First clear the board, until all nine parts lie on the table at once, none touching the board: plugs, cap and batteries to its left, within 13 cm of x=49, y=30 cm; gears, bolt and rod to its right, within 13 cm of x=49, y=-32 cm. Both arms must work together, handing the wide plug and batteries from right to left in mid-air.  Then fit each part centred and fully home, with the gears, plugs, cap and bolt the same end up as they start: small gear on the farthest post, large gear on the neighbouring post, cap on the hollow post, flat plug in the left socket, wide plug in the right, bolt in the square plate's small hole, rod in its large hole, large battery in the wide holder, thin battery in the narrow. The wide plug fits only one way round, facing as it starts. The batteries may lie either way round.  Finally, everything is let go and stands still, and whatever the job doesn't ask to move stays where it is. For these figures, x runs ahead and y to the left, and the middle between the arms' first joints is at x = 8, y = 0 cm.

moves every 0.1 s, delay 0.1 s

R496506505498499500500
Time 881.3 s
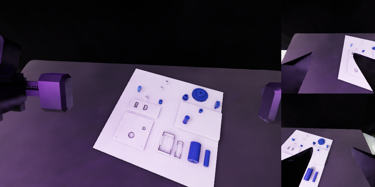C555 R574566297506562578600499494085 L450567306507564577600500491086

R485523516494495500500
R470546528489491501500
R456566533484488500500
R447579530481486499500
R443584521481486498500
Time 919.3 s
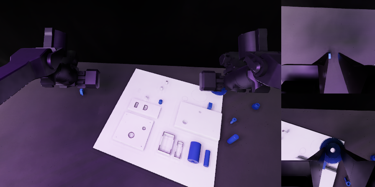C555 R572615337503587550600500494031 L444619347502589546600500496020

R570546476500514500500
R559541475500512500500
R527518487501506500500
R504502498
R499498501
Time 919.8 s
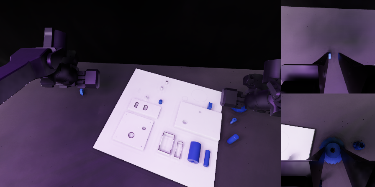C555 R594629329511587548597500478031 L444619347502589546600500496020

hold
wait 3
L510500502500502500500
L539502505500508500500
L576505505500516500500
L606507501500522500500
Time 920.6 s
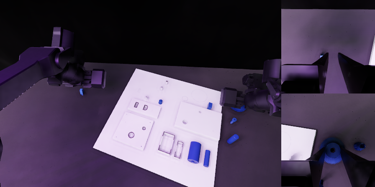C555 R594629329511587549598500478031 L454620348505588546599500489020

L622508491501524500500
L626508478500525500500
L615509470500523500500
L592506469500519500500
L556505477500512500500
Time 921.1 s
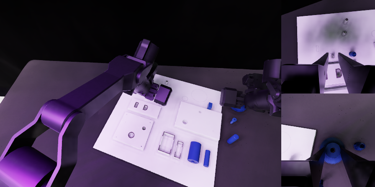C555 R594629329511587549598500478031 L512624338524588540586500450020

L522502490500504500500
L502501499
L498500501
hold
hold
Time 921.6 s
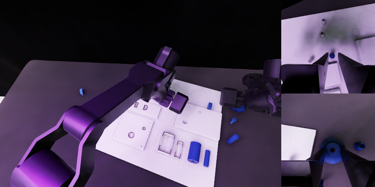C555 R594629329511587549598500478031 L521625333526588539583500444020

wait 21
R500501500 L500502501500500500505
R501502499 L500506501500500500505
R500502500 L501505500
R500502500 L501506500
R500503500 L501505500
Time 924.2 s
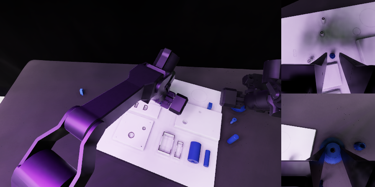C555 R594629329511587549598500478031 L521627333526588539583500444026

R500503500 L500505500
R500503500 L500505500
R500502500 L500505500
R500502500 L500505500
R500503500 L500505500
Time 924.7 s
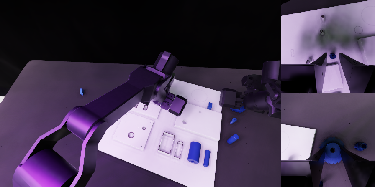C555 R594630329511587549598500478031 L521629333526588539583500444026

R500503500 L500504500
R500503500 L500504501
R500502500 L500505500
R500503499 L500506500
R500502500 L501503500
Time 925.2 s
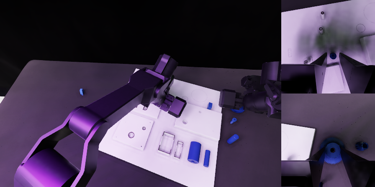C555 R594631329511587549598500478031 L521631333526588539583500444026

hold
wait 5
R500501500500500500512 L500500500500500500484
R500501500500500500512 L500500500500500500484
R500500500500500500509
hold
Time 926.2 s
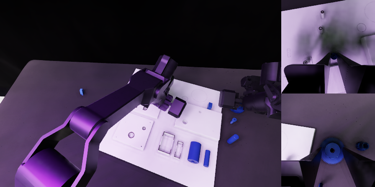C555 R594632329511587549598500478045 L521632333526588539583500444012

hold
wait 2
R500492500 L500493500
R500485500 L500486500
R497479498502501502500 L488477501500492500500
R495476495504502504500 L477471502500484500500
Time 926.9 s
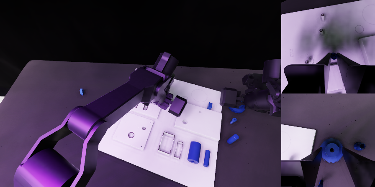C555 R593628329511587549598500478044 L520628333526589539584500445012

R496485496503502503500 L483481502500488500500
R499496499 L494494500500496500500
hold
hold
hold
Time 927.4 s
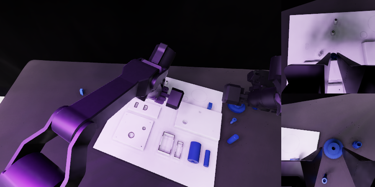C555 R592623328509585552597504476044 L515622334520589542590500457012

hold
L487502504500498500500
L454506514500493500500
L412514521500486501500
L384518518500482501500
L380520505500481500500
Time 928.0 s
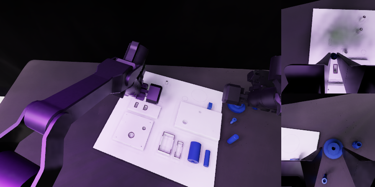C555 R592623328509585552597504476044 L492625340514588544595500469012

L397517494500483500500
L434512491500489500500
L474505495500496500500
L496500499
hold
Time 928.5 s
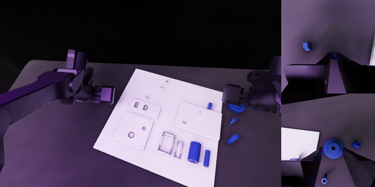C555 R592623328509585552597504476044 L456631340505588546599500489012

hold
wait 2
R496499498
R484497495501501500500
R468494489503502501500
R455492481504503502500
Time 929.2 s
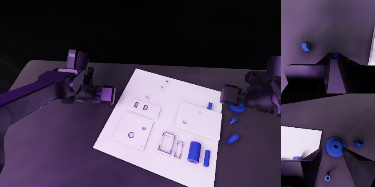C555 R588622327509585552597504476044 L457631340505588547599500488012

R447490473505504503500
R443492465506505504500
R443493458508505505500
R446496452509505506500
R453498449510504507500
